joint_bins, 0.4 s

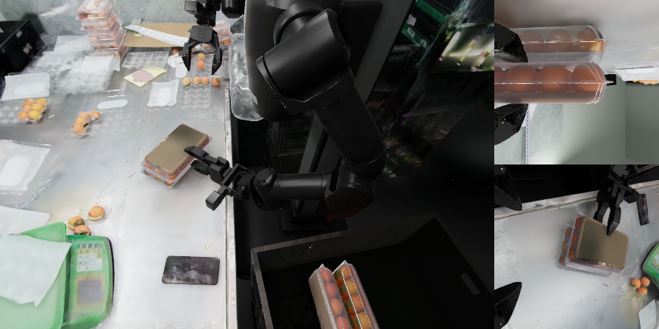R joints 28 -45 -26 -151 2 52 82, 273 -229 227, 17 57 -80, 96 -29 0, 92. L joints 34 15 -15 -101 87 10 -31, 312 50 81, 85 -52 1, 0 0 100, 51. Camera 112 633 756, -1 -62 -78, -100 2 0

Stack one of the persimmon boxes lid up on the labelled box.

128 128 128 128 128 128 128 255 128 128 128 127 129 128 129 214
